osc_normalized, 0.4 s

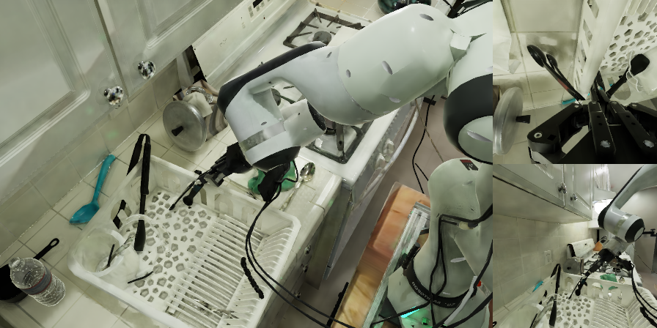R 550 61 137, 62 31 -72, -17 95 26, 5. Camera 181 467 929, 31 -50 -81, -85 -52 0

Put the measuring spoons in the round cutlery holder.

[0.001, 0.000, 0.148, 0.001, 0.000, 0.000, 1.00]
